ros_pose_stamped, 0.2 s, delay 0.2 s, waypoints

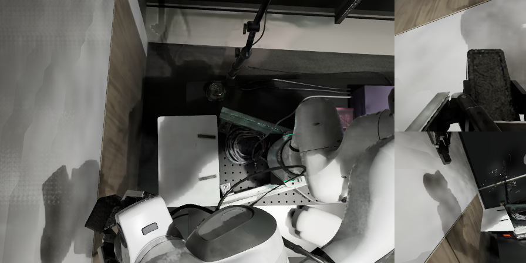R 451 147 631, 50 -25 -83, 42 91 -2, 50. Camera 307 88 1312, 0 -13 -99, -100 -2 0
pose: {position: {x: 0.4514, y: 0.1472, z: 0.6306}, orientation: {x: 0.202, y: 0.935, z: -0.071, w: 0.282}}
gripper: {position: 0.0500}

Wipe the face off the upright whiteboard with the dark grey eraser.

pose: {position: {x: 0.4092, y: 0.1375, z: 0.4805}, orientation: {x: 0.392, y: 0.869, z: -0.133, w: 0.271}}
gripper: {position: 0.0097}
